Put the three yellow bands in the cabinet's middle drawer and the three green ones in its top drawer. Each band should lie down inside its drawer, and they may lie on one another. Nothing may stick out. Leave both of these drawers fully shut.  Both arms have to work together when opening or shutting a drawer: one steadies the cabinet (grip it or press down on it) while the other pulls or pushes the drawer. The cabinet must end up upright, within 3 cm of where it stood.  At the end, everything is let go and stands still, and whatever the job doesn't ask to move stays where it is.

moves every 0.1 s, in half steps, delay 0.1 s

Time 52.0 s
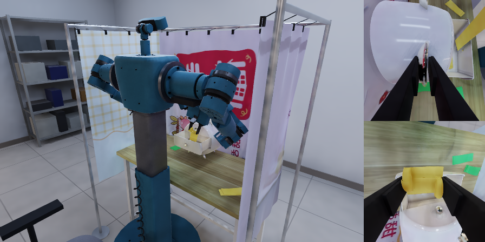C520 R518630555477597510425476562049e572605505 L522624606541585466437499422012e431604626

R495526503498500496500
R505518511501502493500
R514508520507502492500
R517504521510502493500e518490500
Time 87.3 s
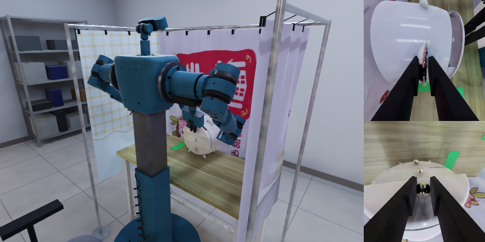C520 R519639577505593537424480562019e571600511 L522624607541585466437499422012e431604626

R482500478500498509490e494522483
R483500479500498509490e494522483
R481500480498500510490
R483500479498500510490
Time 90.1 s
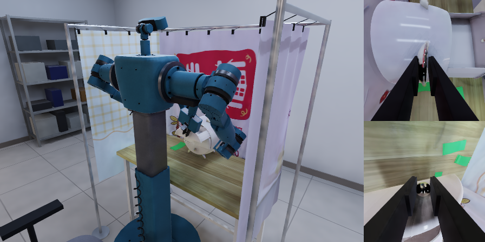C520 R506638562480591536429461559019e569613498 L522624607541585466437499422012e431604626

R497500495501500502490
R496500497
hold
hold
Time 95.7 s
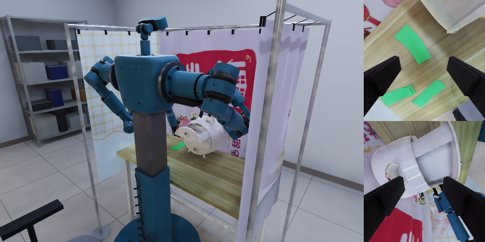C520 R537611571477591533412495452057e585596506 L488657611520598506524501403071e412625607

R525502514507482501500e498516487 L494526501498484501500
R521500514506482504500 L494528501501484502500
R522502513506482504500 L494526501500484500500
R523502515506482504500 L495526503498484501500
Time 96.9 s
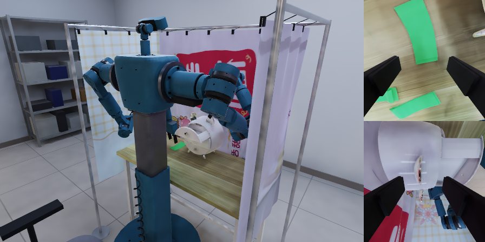C520 R549614580459585533437500423057e589599500 L485673613515598511555500417071e407630598

R496516506 L498506501500496500500
R498514505 L497506499498496501500
R498512505 L498506501498496501500
R498512505 L498506501500496500500
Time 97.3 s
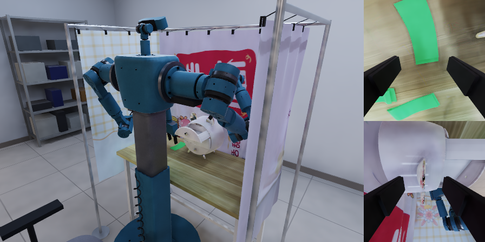C520 R549617582459585533436500423057e587601500 L485674613515598511558500418071e406631598

R497512504 L498504501
R499508503e486510503 L500504500500498500500
R499506503e486510503 L500504500500496500500
R496506502
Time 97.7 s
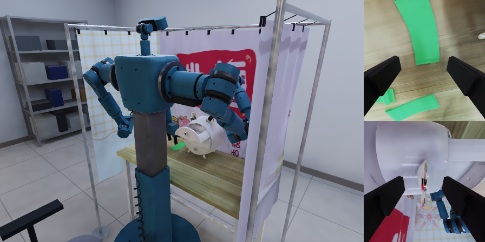C520 R549619583459585533437500423057e585602500 L485675613514598511559500420071e406631597

R498508501 L499504498
R499508503 L500504500500498500500
R499506503 L498502501
R499506503 L498502501500498500500
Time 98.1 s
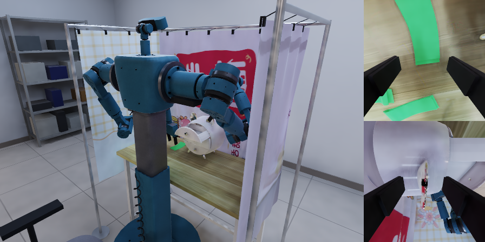C520 R549620583459585533436500423057e584603500 L485676613514598511560500420071e406631597

R499506503
R498504501 L500502500
R498504501 L500504500498498501500
R498504501
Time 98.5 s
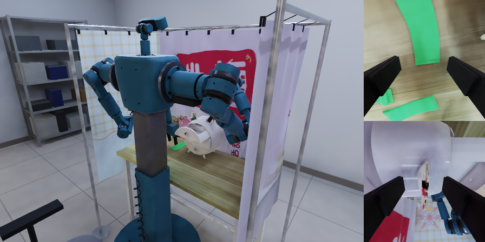C520 R549621583459585533436500423057e584603500 L484676613514598511561500421071e406631596

R501504502
R501504502 L498502501500498500500
R498504501
R498504501 L500502500
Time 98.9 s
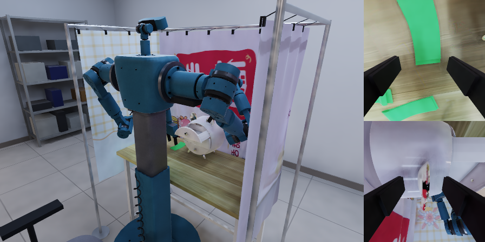C520 R548622584459585533436500423057e584604500 L484677613514598511562500421071e406631596

R499506503 L500504500500498500500
R499506503
hold
hold
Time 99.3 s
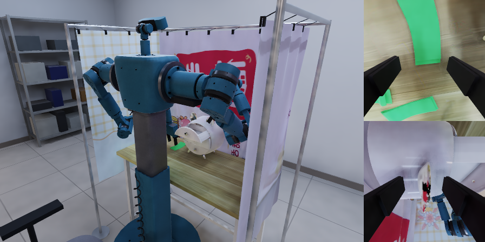C520 R548623584459585533436500423057e583604500 L484677613513598511562500422071e406631596

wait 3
L503508501500498500500
L506514499
L508516498501498502500
L508516498
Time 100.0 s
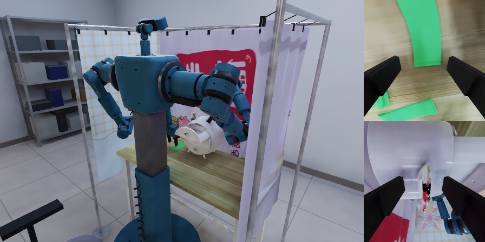C520 R548623584459585533436500423057e583604500 L485679613513599511564500423071e406631596

L508516498500498500500
L506516499
L504510498
L502510499
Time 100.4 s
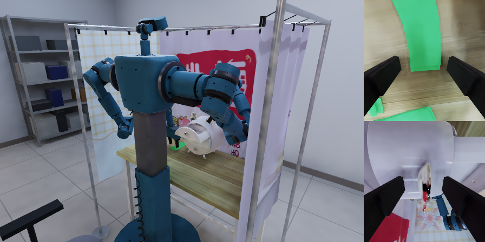C520 R548623584459585533436500423057e583604500 L487682613513599511565500424071e407631595

L502514499
L500514500
L500512500
L500508500
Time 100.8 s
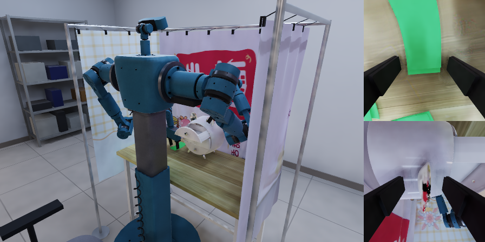C520 R548623584459585533436500423057e583604500 L487685613513599511565500424071e407632594

L500506500
L500508500
L500504500
L500502500
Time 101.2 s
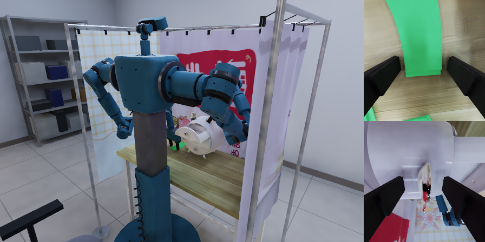C520 R548623584459585533436500423057e583604500 L488686613513599511565500424071e406632594

hold
L500502500
L500504500
hold
L500502500
L500502500
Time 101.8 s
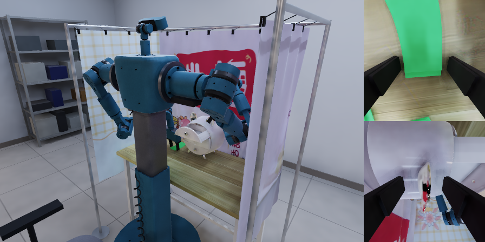C520 R548623584459585533436500423057e583604500 L488687613513599511565500424071e406632594

L499502498
L500504500
hold
L500502500
L500502500
L500504500
L499504498
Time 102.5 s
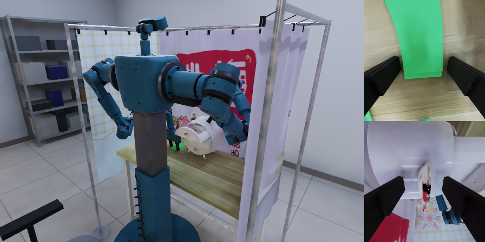C520 R548623584459585533436500423057e583604500 L488688613513599511565500424071e406632594

L500500500
L500500500
L499508503
hold
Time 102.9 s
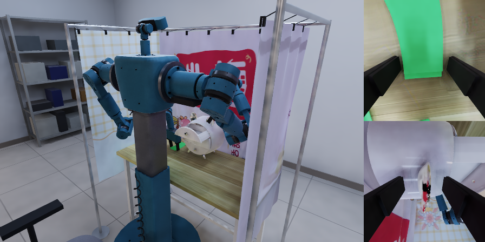C520 R548623584459585533436500423057e583604500 L488688613513598512565500424071e406632594

L499500498
L499498498
hold
R500500500500500500460 L499500498500500500460
R500500500500500500460 L499500498500500500460
R500500500500500500464 L500500500500500500460
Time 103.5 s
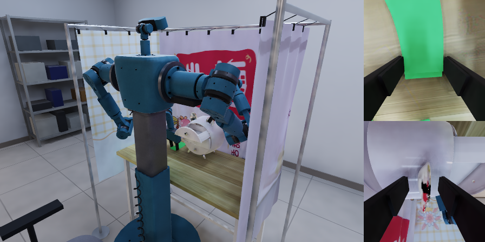C520 R548623584459585533436500423037e583604500 L488688613513598512565501424054e406632594

R500500500500500500480 L500500500500500500460
R500500500500500500494 L500500500500500500460
L500500500500500500460
hold
